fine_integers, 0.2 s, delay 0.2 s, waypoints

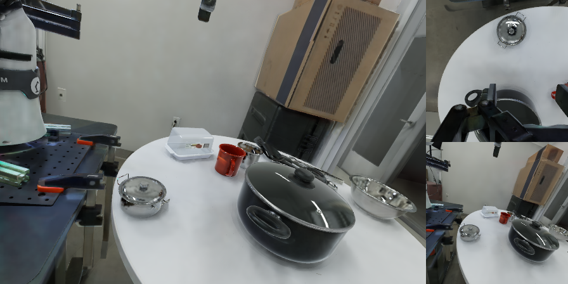R 341 -90 397, -3 -9 -100, 14 99 -9, 65. Camera 274 -510 335, 31 88 -35, 94 -22 27
34133,-9015,39741,-2151,-31087,1438,6538

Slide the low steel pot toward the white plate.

34174,-13526,26101,-8425,-28624,53,6592
